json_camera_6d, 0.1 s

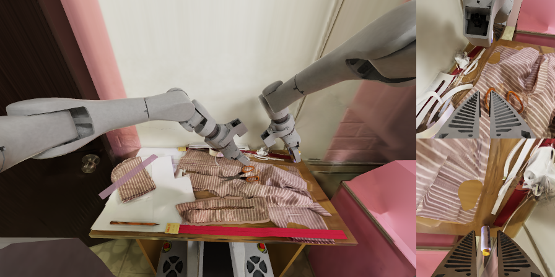R 395 82 767, 52 65 56, -13 -58 80, 46. L 163 96 713, 62 50 61, 31 55 -77, 20. Base. Camera 549, 0 -82 -58
{"right": {"position": [0.395, 0.082, 0.767], "rotation": [-0.847, 0.485, 0.218, -0.128, -0.584, 0.802], "gripper": 0.046}, "left": {"position": [0.163, 0.096, 0.713], "rotation": [0.722, -0.668, -0.181, 0.315, 0.550, -0.774], "gripper": 0.020}, "base": [0.000, 0.000, 0.000]}

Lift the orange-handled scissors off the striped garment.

{"right": {"position": [0.395, 0.078, 0.765], "rotation": [-0.847, 0.485, 0.219, -0.129, -0.587, 0.799], "gripper": 0.046}, "left": {"position": [0.163, 0.096, 0.713], "rotation": [0.720, -0.670, -0.181, 0.316, 0.549, -0.773], "gripper": 0.021}, "base": [0.000, 0.000, 0.000]}
